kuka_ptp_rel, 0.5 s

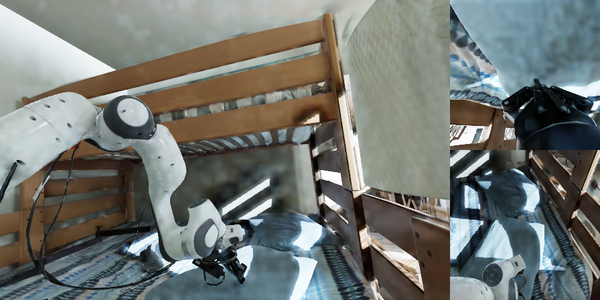R joints 39 48 -10 -116 -16 191 25, 577 350 100, 42 20 -88, -43 90 -1, 0. Camera 377 -393 502, 24 97 10, 97 -23 -9

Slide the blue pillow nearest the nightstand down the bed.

PTP_REL {A1 5.59, A2 -0.57, A3 -1.18, A4 -2.16, A5 2.31, A6 -0.29, A7 1.50}
